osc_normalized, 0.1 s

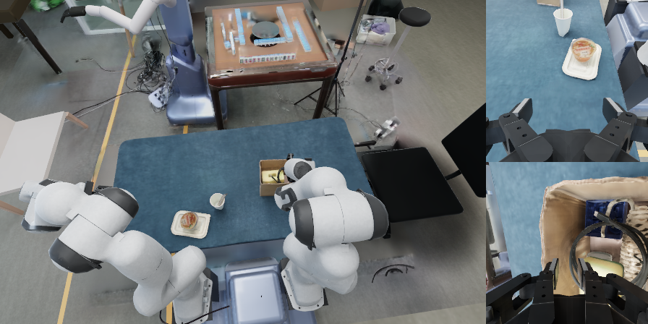R 468 -265 163, 53 -6 -85, -84 10 -53, 25. L 340 527 221, 1 -71 -71, -100 -2 1, 85. Camera -101 -3 1233, 50 -3 -86, -11 -99 -3

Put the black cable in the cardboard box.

[-0.026, 0.003, 0.071, 0.000, 0.000, 0.000, 0.42, 0.000, 0.000, 0.000, 0.000, 0.000, 0.000, -1.00]
